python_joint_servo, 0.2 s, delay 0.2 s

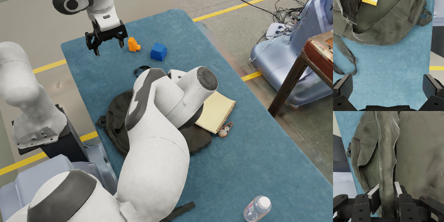R joints 101 -36 -80 -141 -9 128 -81, 384 -21 209, -27 41 -87, 86 -31 -41, 14. L joints 1 -40 0 -155 0 113 45, 326 254 297, -1 -1 -100, -100 -1 1, 85. Camera 172 -516 1048, 25 48 -84, 89 -45 0
right.servo_j([1.757, -0.636, -1.405, -2.458, -0.156, 2.241, -1.422])
right.gripper.move(0.014)
left.servo_j([0.015, -0.706, 0.008, -2.697, -0.006, 1.976, 0.794])
left.gripper.move(0.085)

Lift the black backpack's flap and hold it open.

right.servo_j([1.868, -0.710, -1.535, -2.339, -0.065, 2.090, -1.464])
right.gripper.move(0.000)
